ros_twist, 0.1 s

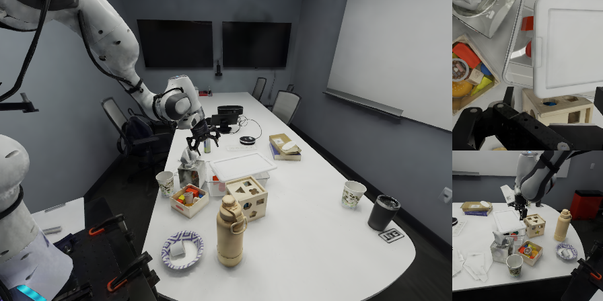R 623 124 261, 30 -9 -95, 89 -34 31, 88. Camera 158 -478 657, 61 64 -46, 72 -69 0

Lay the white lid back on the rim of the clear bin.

twist: {linear: {x: 0.000, y: 0.000, z: 0.000}, angular: {x: 0.00, y: 0.00, z: 0.00}}
gripper: {position: 0.088}
